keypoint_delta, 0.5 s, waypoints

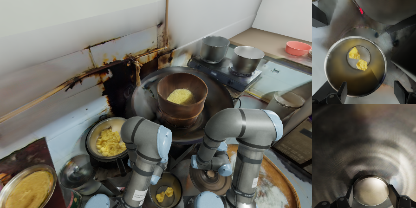R 374 1139 361, -2 98 -20, 100 0 -8, 62. L 3 1186 382, -3 100 2, 16 -1 99, 78. Camera 1747, -2 72 69, 100 3 0

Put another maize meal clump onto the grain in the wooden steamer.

R317499472518502513482502508 L377361557517501488493498502
